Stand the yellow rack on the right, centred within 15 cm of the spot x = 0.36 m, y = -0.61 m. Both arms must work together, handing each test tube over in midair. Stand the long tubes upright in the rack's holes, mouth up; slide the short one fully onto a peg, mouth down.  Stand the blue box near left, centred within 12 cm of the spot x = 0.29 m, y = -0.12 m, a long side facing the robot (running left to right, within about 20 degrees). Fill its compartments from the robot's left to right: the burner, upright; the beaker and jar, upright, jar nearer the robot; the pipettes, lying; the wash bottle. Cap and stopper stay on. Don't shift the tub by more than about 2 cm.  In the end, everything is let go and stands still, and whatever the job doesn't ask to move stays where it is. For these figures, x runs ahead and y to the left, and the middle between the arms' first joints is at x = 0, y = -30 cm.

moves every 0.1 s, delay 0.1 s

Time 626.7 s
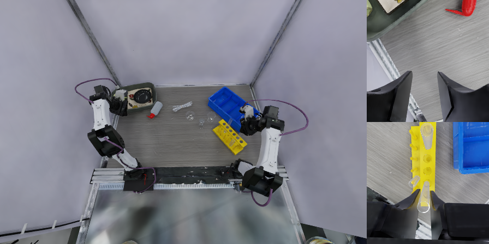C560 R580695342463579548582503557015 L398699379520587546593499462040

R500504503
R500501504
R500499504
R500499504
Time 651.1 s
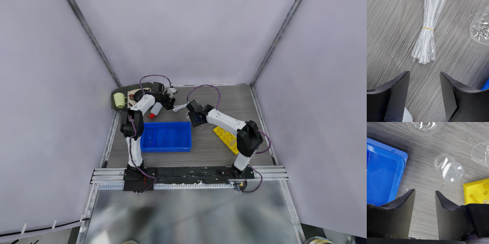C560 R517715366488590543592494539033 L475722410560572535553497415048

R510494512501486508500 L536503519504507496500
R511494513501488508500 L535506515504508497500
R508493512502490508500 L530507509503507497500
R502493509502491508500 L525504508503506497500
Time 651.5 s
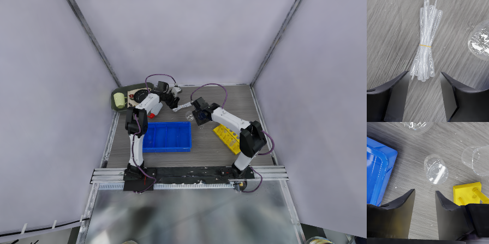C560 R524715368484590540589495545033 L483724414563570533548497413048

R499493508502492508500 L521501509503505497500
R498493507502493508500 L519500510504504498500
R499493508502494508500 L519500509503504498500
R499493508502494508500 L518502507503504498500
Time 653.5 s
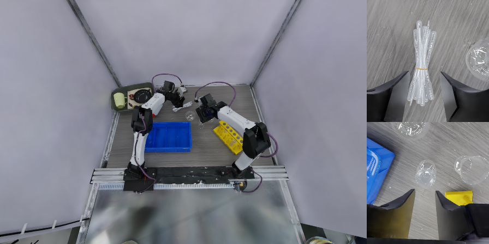C560 R527713372474588541585501553033 L493726417568567530542499409048

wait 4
L500511506501502500500
L502520511502504500500
L503527514503505499500
L503527511502505500500
L502522505501504500500
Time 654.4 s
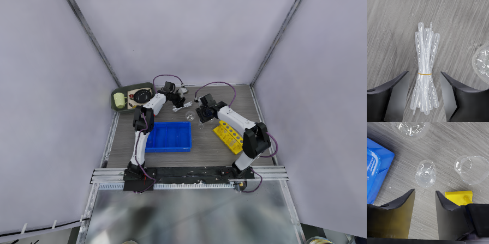C560 R527713372474588541585501553033 L494731419569567529539500408048

L502512504501503499500
L503507503
L503506503
L503509501500501500500
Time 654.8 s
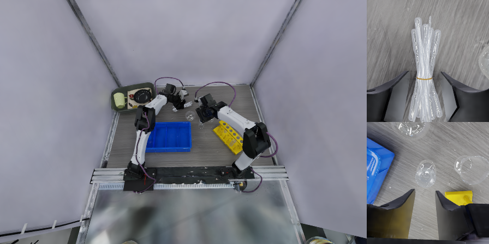C560 R527713372474588541585501553033 L495736420569567527536500407048

L503512499
L503513498
L502512498
L502508499
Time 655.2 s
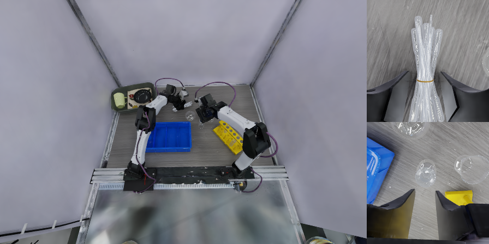C560 R527713372474588540585501553033 L495738420570567526536500407048

L502506499
L501507498
L501507497
L501507497
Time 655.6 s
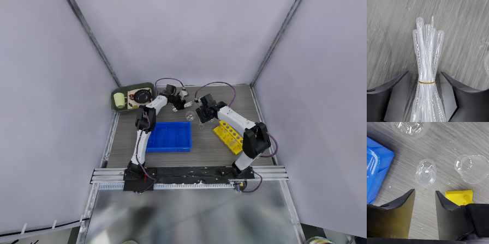C560 R527713372474588540585501553033 L495738421570566527536500407048

L501507496
L501507497
L501505497
L500505497
L500503497
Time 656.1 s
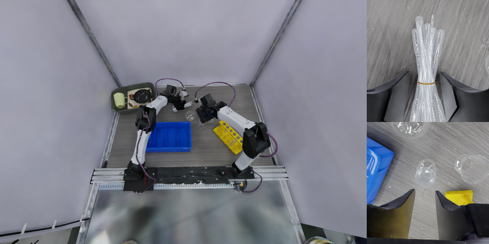C560 R527713372474588540585501553033 L496739421570566527536500407048

L500502497
L499502498
L499502498
hold
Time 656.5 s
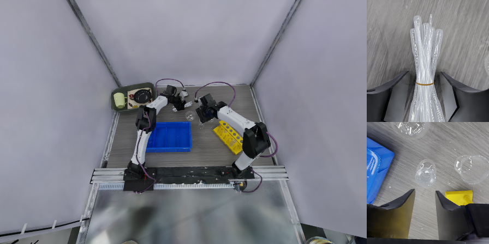C560 R527713372474588540585501553033 L496740420570567526536500407048

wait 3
L499501499
L499501499
L499501499
L499501499
L499501499
hold
L499501499
hold
L499501499499500500460
L499501499499500500460
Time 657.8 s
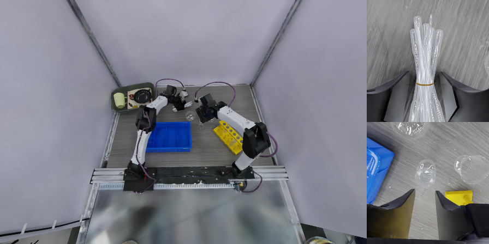C560 R527713372474588540585501552033 L496740420570566526535500406043

L498501499499500501464
L498501500499500501477
L498500500499500501477
L498500500499500501477
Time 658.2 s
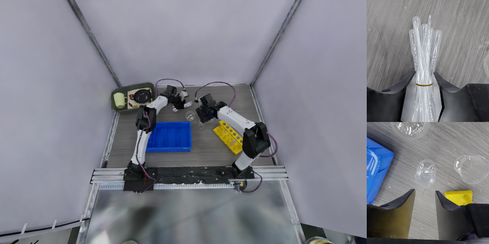C560 R527713372474588540585501552033 L496740420570566526535499406024

L496482499498496501490
L494463499497491502490
L489446487496485503490
L486429476496479503490
L490432480500482501490
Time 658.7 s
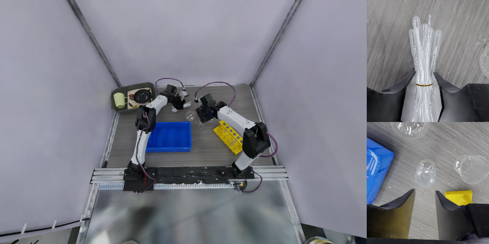C560 R527713372474588540585501552033 L493738417566571526541495409024

L493424476503480499490
L493427472504477499490
L487436459500472500490
L487433457501470500490
